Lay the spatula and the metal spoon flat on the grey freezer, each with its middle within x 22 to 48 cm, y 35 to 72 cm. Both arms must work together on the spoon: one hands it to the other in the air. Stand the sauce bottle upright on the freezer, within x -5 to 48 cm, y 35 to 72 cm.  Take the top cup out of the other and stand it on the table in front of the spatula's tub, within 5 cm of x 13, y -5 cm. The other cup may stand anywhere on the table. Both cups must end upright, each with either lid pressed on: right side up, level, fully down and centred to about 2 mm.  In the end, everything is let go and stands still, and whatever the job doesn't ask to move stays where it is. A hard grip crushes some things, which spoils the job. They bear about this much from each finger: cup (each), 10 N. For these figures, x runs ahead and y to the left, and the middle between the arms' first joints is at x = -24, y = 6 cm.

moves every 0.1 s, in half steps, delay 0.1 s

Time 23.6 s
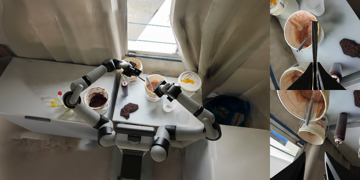C562 R549746382482580557428529437030e612711299 L509738402550586496445528421006e423696336

R544548495485536508500 L446518502492488535494
R543552491485538508500 L444522502490488537494
R548548493485538508500 L448526499490490537494
R546546493485536508500 L448526499492490535494
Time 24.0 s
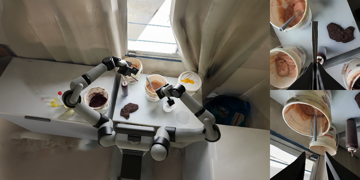C562 R557755381492585552414520454030e613716297 L497742403529595494449510415006e425692336

R546544495487538507500 L448524499492490535494
R545546491485538510500 L446524500491488531494
R547548491485538510500 L444526502493484529494
R547548491485538510500 L440528502497482524494e511474493
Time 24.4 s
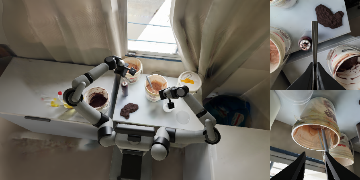C562 R565764379499589545403511476030e614720294 L486747404510599490458495409006e427688336

R547550489483538512500 L442526502498482520494e509474491
R547550489483536512500 L446520508501478514494
R549550487483536512500 L447520510503476508494
R549552485483536514500 L441526510504474502494
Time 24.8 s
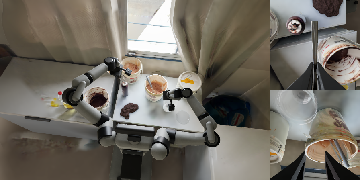C562 R573773377501594535400502500030e615726291 L474753405500599489473490404006e426686334

R551554485483536514500 L439528510508472497494
R550556483481536514500e506520479 L439526512513468489494
R548556483482536516500 L441526512514466484494
R545540489487532513500 L443522514516468480494
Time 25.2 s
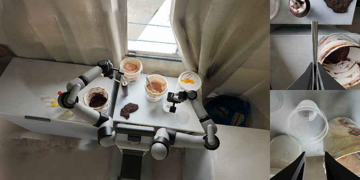C562 R583785374498598522404492525030e616731287 L461759408508600497496497400006e419692330

R543534491489530513500 L449520513516470480494
R543546483485528512500 L453520511516470480494
R536544482485524512500 L459518510514474482494
R527530487489518507500 L471514507511482487494
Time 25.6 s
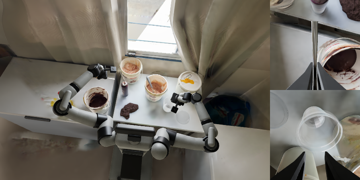C562 R590790373493598517411487543030e616734284 L451763410521597511517507402006e410702324

R523526490491516507500 L477510506509486491494
R519526488491514507500 L480510504507488491494
R519524490492512505500 L480512504507488491494
R513520491492510505500 L484512504505490493494
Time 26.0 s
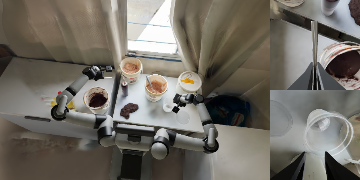C562 R594794372491599513416485552030e616735284 L447764412526595519527511404006e406708320

R513518491492510505500 L486512501504492496494
R513516491494508503500 L488510501504492496494
R511516491494506503500 L488510501506492495494
R513518491494508503500 L490510501504494496494
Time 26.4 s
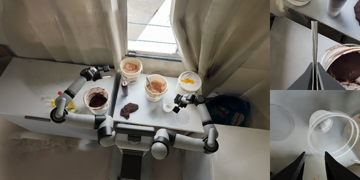C562 R595796372489599511419484556030e616735284 L444765413528593523533513407006e404713318

R511516493494508503500 L492508501504496498494
R505510493496504502500 L496504500
R503506494
R501506494
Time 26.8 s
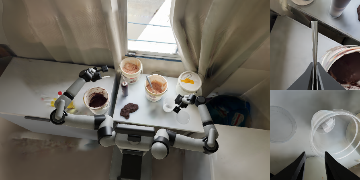C562 R597797371488599510420484558030e616736283 L443766413529593525536514408006e403715317

R501506494
R501506494
R501506494
R502504496
hold
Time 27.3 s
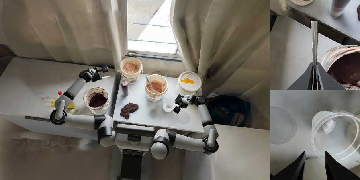C562 R597798371488599510421484559030e616736283 L443766413528593525535514408006e403717316

hold
L479510506505486491494
L457518511512474483494
L447526512516468478494
L447528512516466476494
